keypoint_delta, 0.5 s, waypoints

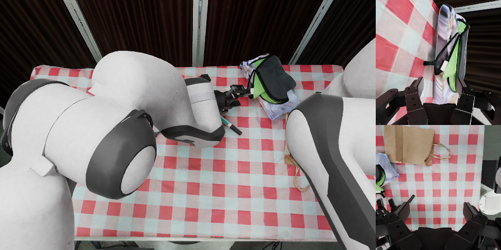R 258 584 212, -1 100 1, -8 1 -100, 85. L 170 831 450, 80 47 37, 42 -88 20, 54. Camera 895, -1 92 39, 100 1 0

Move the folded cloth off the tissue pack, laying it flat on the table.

L544504522504496499499504498
